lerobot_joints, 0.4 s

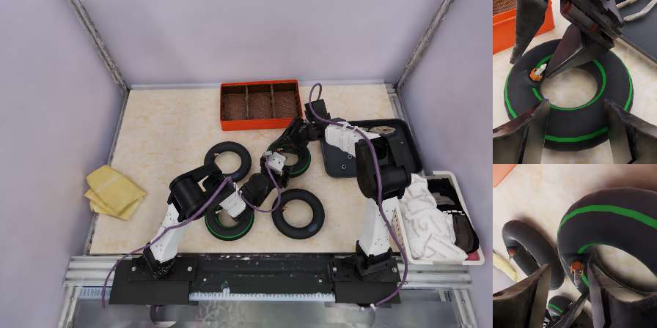R joints 17 115 76 -16 -23 55, 421 -77 66, 37 54 -76, -38 -66 -65, 38. L joints -56 126 48 74 -21 -2, 344 -79 62, 83 -55 -8, -55 -83 1, 56. Camera -160 10 979, 48 4 -88, 1 -100 -4
{"right_j1.pos": 17.4, "right_j2.pos": 115.1, "right_j3.pos": 76.4, "right_j4.pos": -16.5, "right_j5.pos": -23.2, "right_j6.pos": 54.9, "right_grip.pos": 45, "left_j1.pos": -55.8, "left_j2.pos": 125.8, "left_j3.pos": 47.6, "left_j4.pos": 73.7, "left_j5.pos": -21.5, "left_j6.pos": -1.8, "left_grip.pos": 66}

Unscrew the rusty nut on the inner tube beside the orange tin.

{"right_j1.pos": 17.1, "right_j2.pos": 116.6, "right_j3.pos": 76.0, "right_j4.pos": -16.2, "right_j5.pos": -24.3, "right_j6.pos": 56.4, "right_grip.pos": 45, "left_j1.pos": -55.5, "left_j2.pos": 126.7, "left_j3.pos": 47.0, "left_j4.pos": 69.3, "left_j5.pos": -21.5, "left_j6.pos": -2.0, "left_grip.pos": 66}
